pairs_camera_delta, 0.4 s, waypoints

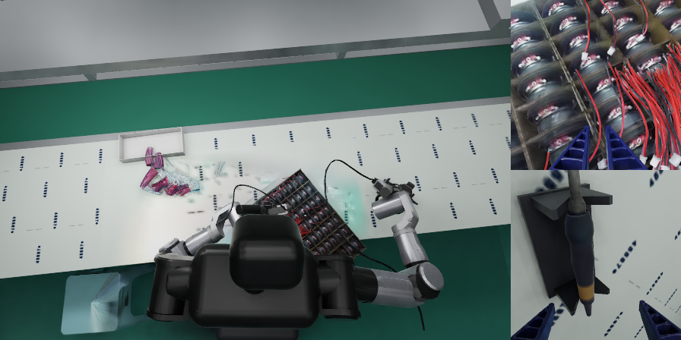R 629 103 1254, 48 -10 87, 48 -80 -35, 71. L 131 198 1267, 73 6 68, 19 94 -30, 16. Camera 1337, 0 -30 -96

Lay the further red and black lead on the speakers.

R: position x=+0 y=+0 z=+0 grip=-1 | L: position x=+0 y=+1 z=+1 rotation rx=-0.1 ry=+0.0 rz=+0.0 grip=-3
